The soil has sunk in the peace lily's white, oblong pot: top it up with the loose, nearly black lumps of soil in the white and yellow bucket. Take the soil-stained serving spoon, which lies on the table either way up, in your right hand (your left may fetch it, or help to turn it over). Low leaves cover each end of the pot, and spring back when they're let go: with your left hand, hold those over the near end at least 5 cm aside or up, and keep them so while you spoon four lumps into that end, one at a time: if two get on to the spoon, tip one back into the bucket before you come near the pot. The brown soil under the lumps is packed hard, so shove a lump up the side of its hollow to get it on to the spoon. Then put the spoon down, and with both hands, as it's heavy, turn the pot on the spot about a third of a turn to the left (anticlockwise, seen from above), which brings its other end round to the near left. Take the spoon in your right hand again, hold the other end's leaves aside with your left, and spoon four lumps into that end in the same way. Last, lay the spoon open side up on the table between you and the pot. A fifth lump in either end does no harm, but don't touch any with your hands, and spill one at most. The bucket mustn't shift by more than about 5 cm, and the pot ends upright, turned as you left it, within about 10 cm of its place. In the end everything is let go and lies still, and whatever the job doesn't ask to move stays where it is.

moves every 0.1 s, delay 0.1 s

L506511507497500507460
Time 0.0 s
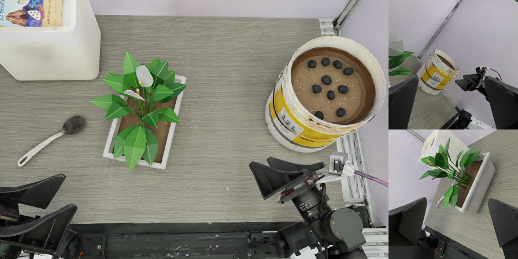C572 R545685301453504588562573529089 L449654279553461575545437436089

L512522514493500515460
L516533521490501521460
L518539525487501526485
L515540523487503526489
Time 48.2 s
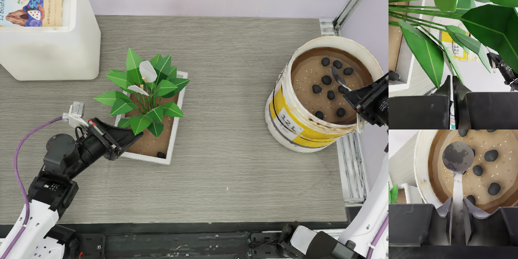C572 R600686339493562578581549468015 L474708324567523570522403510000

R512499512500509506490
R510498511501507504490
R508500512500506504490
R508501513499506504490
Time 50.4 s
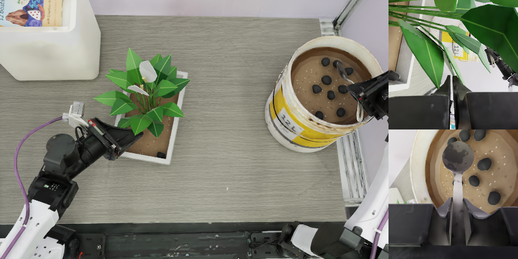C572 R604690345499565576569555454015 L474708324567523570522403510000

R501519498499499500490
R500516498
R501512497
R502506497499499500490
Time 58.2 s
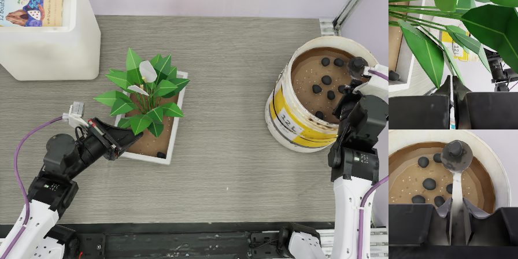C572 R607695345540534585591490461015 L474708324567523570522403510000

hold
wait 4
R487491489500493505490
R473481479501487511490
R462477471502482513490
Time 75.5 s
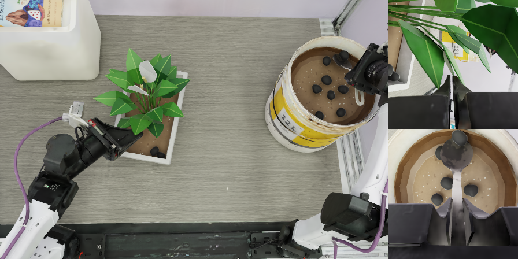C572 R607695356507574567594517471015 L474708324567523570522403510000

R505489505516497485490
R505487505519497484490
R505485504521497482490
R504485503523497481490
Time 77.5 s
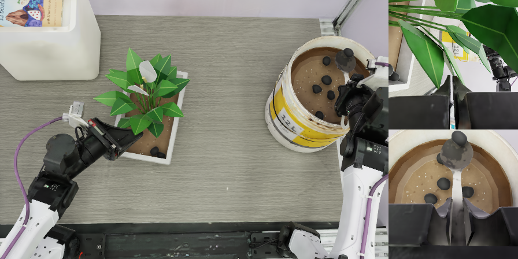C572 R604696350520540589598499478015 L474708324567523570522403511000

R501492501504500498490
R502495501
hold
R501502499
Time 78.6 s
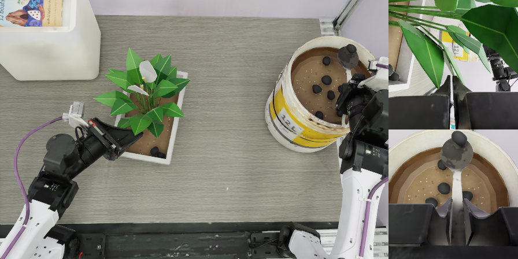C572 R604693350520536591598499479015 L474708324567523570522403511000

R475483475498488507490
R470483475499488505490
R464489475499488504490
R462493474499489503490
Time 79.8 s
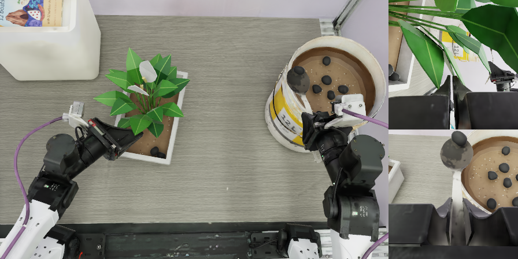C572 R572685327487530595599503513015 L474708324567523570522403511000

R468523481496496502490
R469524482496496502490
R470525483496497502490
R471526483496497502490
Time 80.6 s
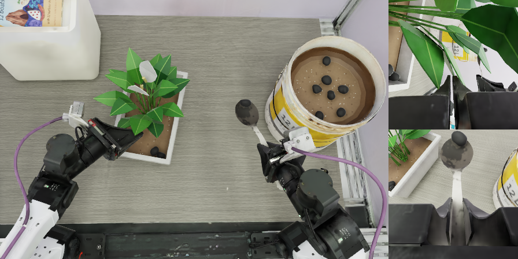C572 R547697313465531588593505536015 L474708324567523570522403511000

R480513493499500502490
R478512492499499502490
R470516487498496502490
R473516488498496501490
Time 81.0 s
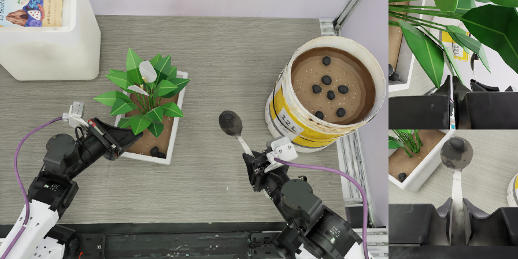C572 R537703307456532584589506544015 L474708324567523570522403511000

R474517489497496500490
R473517488496495499490
R467519484495492499490
R471517486496493499490
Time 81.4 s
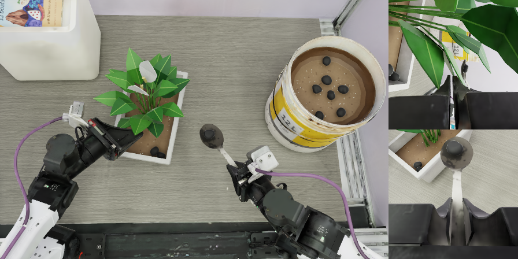C572 R530707303450534579585506552015 L474708324567523570522403511000

R469517489495493498490
R466515491495493497490
R458515491495491496490
R462512491495491496490
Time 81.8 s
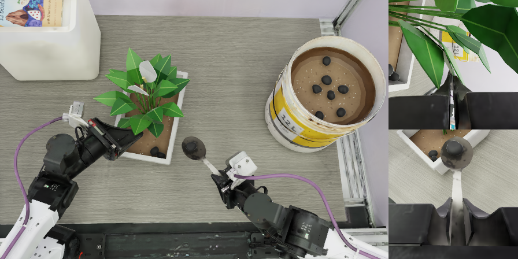C572 R521713299444541572580505560015 L474708324567523570522403511000

R461504501495489494490
R460495512496488493490
R462488516497489494490
R469494522500487488490
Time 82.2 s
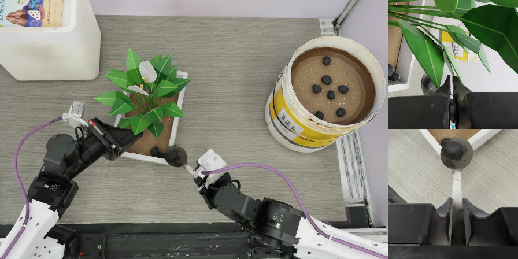C572 R510719299443552564575501567015 L474708324567523570522403511000

R476501522501485483490
R481503525504484478490
R485506524504484477490
R492509515503486480490
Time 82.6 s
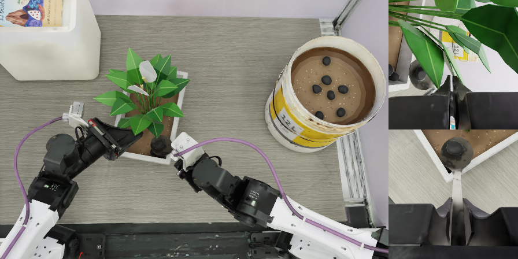C572 R502718308444559558567491574015 L474708324567523570522403511000

R496509511502488483490
R498507510502491486490
R496504510501493489490
R496504510501495490490
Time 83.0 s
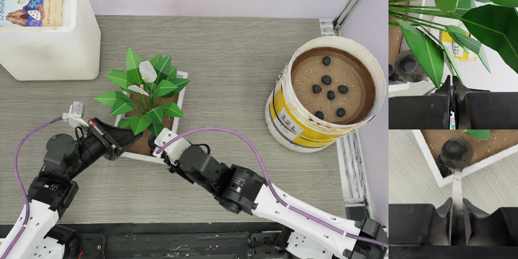C572 R499720312447565555557479580015 L474708324567523570522403511000

R497504509500496491490
R499503506507488486490
R500502503514479480490
R501501501521471474490
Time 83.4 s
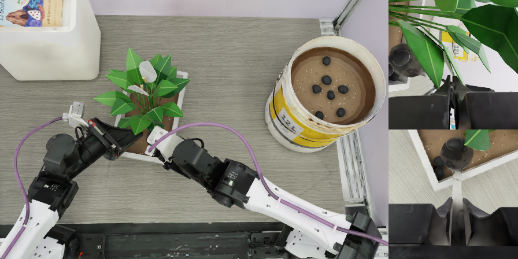C572 R498721315448567554550472582015 L474708324567523570522403511000

R502501501525467471490
R501500498524469472490
R502499499521473475490
R504501499527467469490
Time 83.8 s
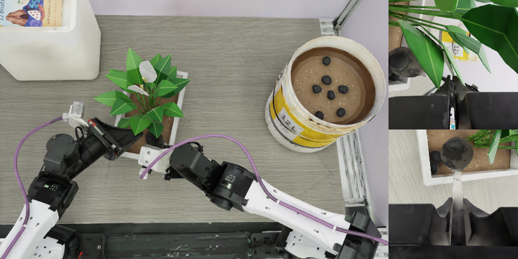C572 R497719315447566553518448583015 L474708324567523570522403511000

R505502500534459463490
R505502498532461464490
R504496499528467471490
R503493500519479481490
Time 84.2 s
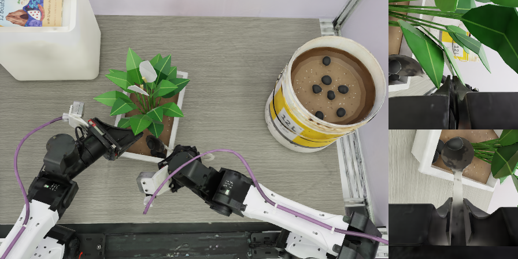C572 R497719315447567552474429565015 L474708324567523570522403511000

R504496500512488487490
R503499499506494492490
R503500498503497495490
R503501497502499496490
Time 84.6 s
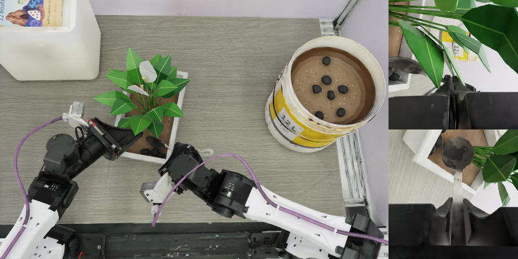C572 R497718316447567552458426552015 L474708324567523570522403511000

R503501497501499496490
R503502497501500497490
R504502498
R504502499
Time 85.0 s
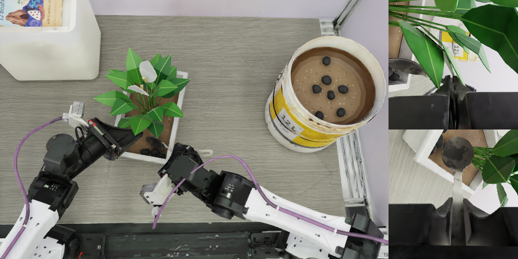C572 R497718315448567553456426550015 L474708324567523570522403511000

R503501499
R502501499
hold
hold
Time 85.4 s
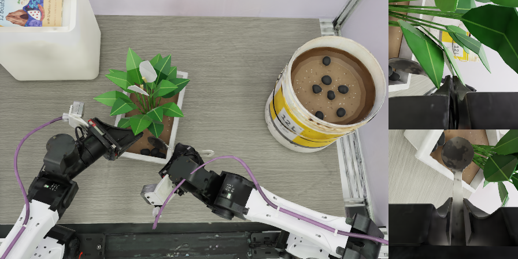C572 R498718315449567553455426551015 L474708324567523570522403511000

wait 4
R502494499502503508490
R505488497505507515490
R513488491507512521490
R516487488508516526490
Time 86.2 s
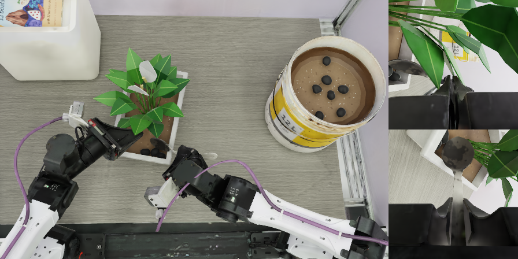C572 R500718314447565555459424550015 L474708324567523570522403511000

R522488484506520524490
R526488481504523521490
R525487483502523517490
R530487483500525515490
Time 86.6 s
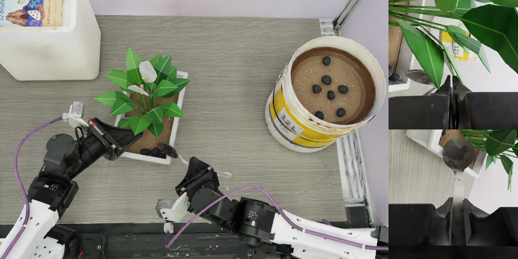C572 R507716304444549567482414549015 L474708324567523570522403511000

R537490483498526511490
R541494483497526507490
R544488488495526506490
R544478494494528507490
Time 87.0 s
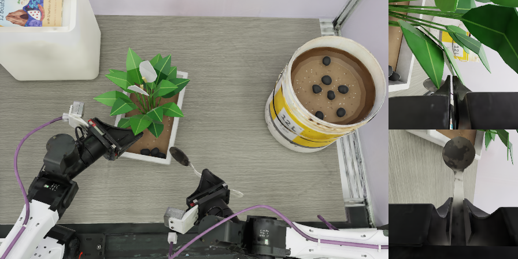C572 R515714298451546574497414552015 L474708324567523570522403511000

R542465504494529509490
R540459509495529510490
R539460516495529509490
R539462521495529507490
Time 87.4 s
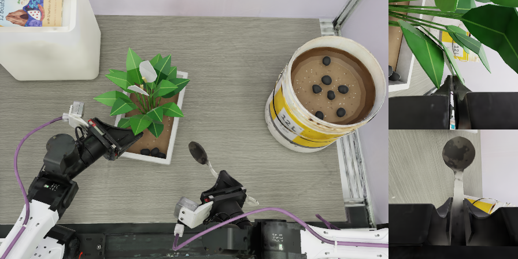C572 R524703297463547580518419556015 L474708324567523570522403511000

R539465525495530506490
R538467525495529506490
R538469525496528506490
R538471526496527507490
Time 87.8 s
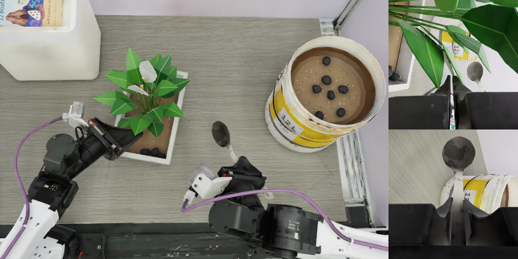C572 R535691304481549585541425552015 L474708324567523570522403511000

R538474527496527507490
R537477527496526508490
R534481527495524509490
R532484527496522510490
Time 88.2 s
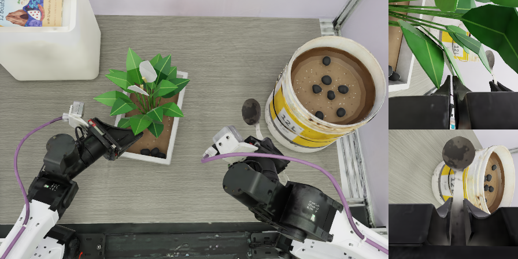C572 R547682312501549587561430538015 L474708324567523570522403511000

R521491520496516508490
R520493521497515508490
R520495524497516509490
R516496522498514508490
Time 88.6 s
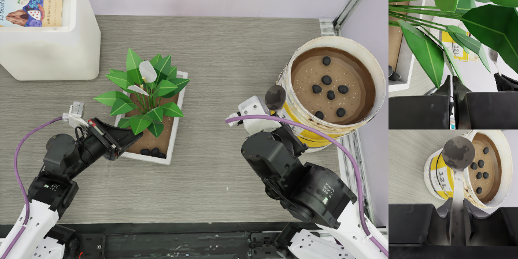C572 R557678319514551585572436526015 L474708324567523570522403511000

R521496526500516510490
R521497528501516511490
R517496527502514510490
R520496532503517511490
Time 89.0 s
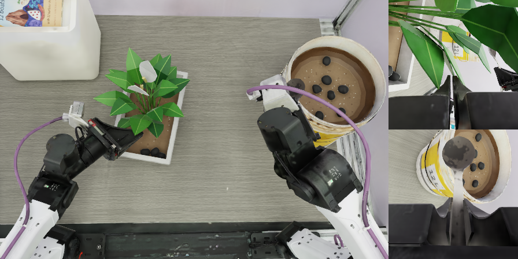C572 R566677324527554580579441513015 L474708324567523570522403511000

R520498534504517512490
R518499532504515512490
R523502533505518512490
R522504534505518512490
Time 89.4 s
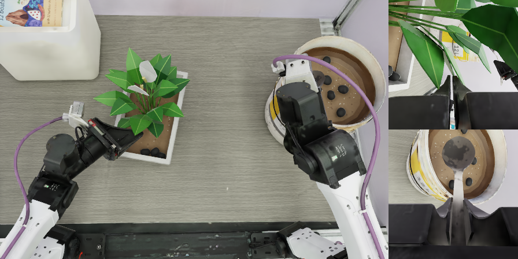C572 R575678331537555574584446498015 L474708324567523570522403511000

R518503532505515511490
R520508534502518512490
R519511532501519513490
R514508528501516512490
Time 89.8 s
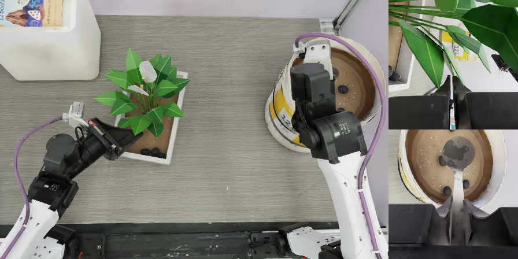C572 R582681338545558568586453483015 L474708324567523570522403511000

R513514522498516512490
R510516517495515512490
R510515515495515512490
R507513511495511509490
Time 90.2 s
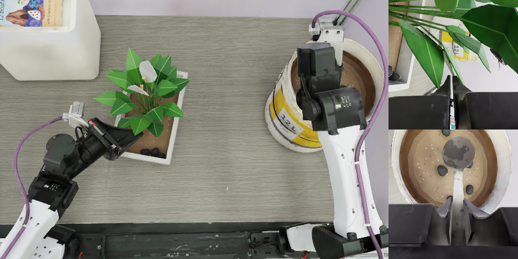C572 R586684345549564559587461469015 L474708324567523570522403511000

R506513509495509508490
R503510508496507507490
R504507511497507507490
R504509511497507506490
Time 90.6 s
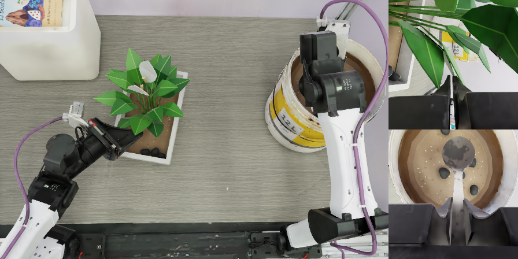C572 R587686347550568554587464465015 L474708324567523570522403511000

R505510510496507505490
R504509510496507505490
R505508510497507505490
R504508507497505505490
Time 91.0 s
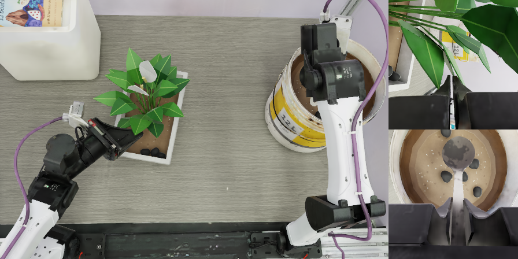C572 R587687350550571550586466462015 L474708324567523570522403511000

R504508504497504504490
R503506502498503503490
R503504503499503502490
R503505503499502502490
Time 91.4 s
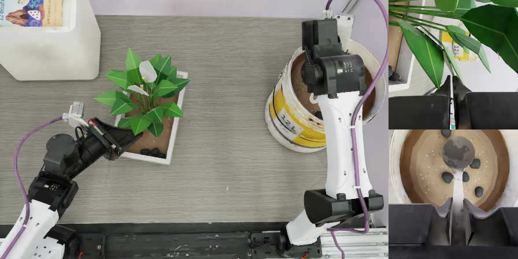C572 R587688351550572548586468460015 L474708324567523570522403511000

R503505503499502502490
R503504503
R502503503
R500501501
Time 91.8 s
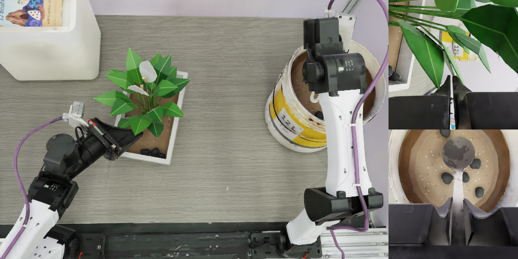C572 R588689351549573547586468459015 L474708324567523570522403511000

R500500500
hold
hold
R501506501496500500490
R502511503492499500490
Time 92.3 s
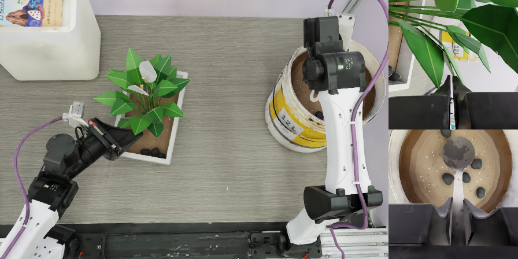C572 R588689352549574546586469459015 L474708324567523570522403511000

R503513504491499500490
R502514503493499500490
R501511500496499499490
R500508498
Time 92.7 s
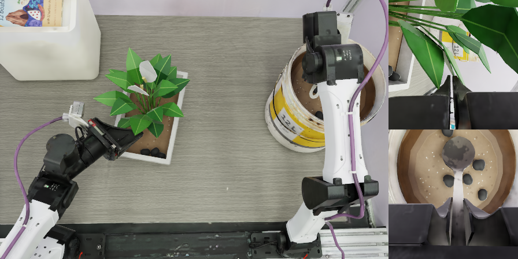C572 R589692353549577542586467460015 L474708324567523570522403511000

R500509498
R500505499
R501500500
R501499500
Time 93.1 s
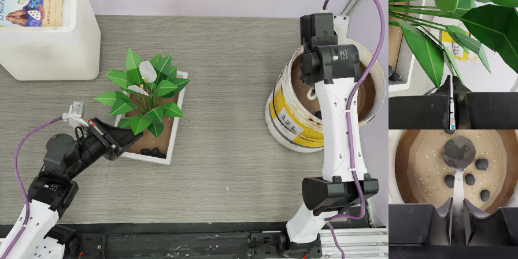C572 R589695354549577540586466461015 L474708324567523570522403511000

R501499503
R501499506
R501499508
R501500508
